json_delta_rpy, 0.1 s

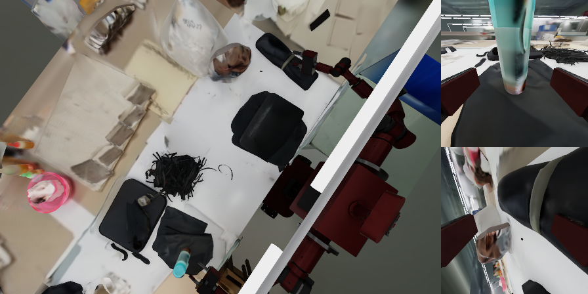R 508 -704 113, 86 -10 -49, -49 5 -87, 91. L 259 824 125, 98 0 -18, 0 -100 1, 92. Camera 551 125 1290, 2 -4 -100, -82 -57 0

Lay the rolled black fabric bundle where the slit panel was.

{"right": {"position": {"x": -14.4, "y": 2.7, "z": 0.1}, "grip": 1.00}}
